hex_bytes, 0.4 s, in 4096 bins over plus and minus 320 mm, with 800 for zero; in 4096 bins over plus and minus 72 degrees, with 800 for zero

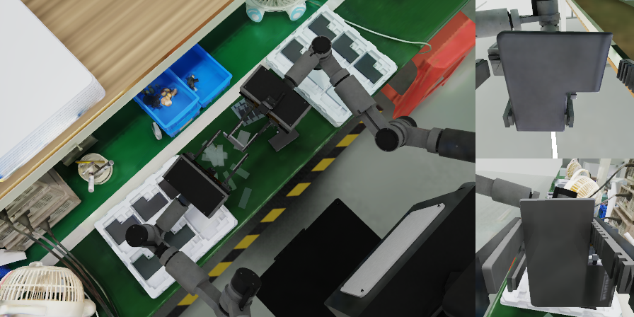R 2 916 278, -66 13 -74, -75 -7 65, 43. L -17 964 279, 65 -27 71, -75 -7 66, 87. Camera 1187, 0 97 25, 100 0 0

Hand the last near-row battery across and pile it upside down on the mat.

800800800800800800A8478C8147A98008008000FE
